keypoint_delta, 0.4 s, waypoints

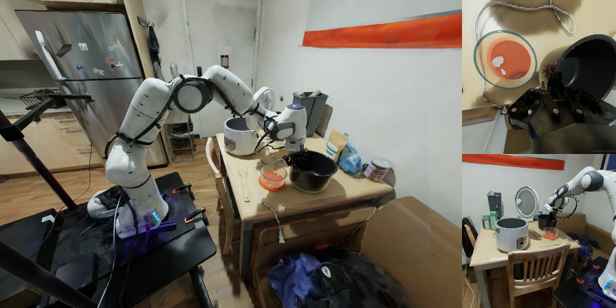R 350 540 676, 24 97 7, 94 -25 24, 34. Camera 675, 0 56 83, 100 0 0

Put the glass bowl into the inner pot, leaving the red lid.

R489474500495501492503500497
